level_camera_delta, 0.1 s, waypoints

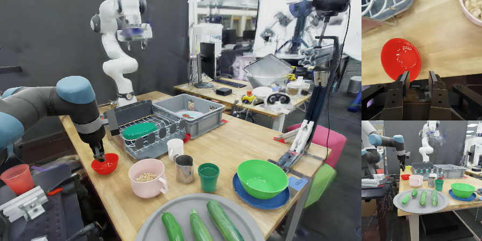R -310 365 530, -15 93 33, 39 36 -85, 28. Camera 506, -3 42 91, 100 6 0

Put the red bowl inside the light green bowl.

R495522506500501500500
